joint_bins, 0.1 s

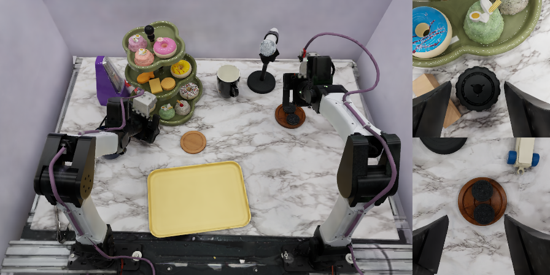R joints 3 103 80 -21 1 0, 477 -276 131, 71 4 -71, 5 -100 0, 75. L joints -5 102 47 18 20 14, 426 218 35, 71 -40 -58, -50 -87 0, 71. Camera -165 16 955, 51 0 -86, 1 -100 0

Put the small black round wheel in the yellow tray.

128 128 128 128 128 128 222 128 128 128 129 128 128 203
